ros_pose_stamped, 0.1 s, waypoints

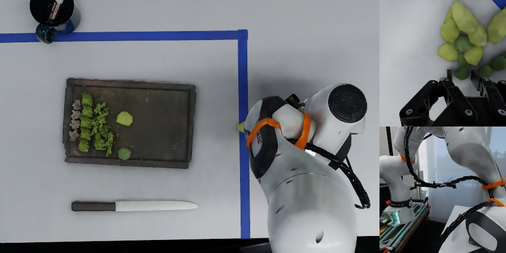R 489 -313 24, -3 0 -100, 86 51 -2, 41. Camera 450 -32 1117, 7 -1 -100, -15 -99 0
pose: {position: {x: 0.4891, y: -0.3134, z: 0.0243}, orientation: {x: -0.497, y: -0.868, z: 0.006, w: 0.012}}
gripper: {position: 0.0415}

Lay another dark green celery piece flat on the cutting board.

pose: {position: {x: 0.4949, y: -0.3146, z: 0.0136}, orientation: {x: -0.495, y: -0.869, z: 0.002, w: 0.000}}
gripper: {position: 0.0416}
